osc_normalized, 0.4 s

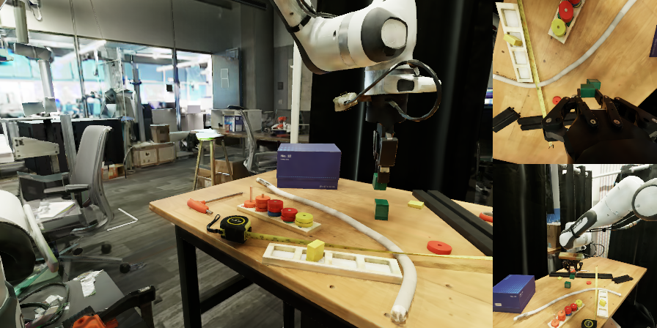R 681 -13 111, 2 1 -100, 83 56 3, 34. Camera 78 -301 271, 61 76 -21, 78 -63 -2

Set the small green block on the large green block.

[0.072, 0.029, -0.130, -0.002, 0.003, 0.005, 0.99]
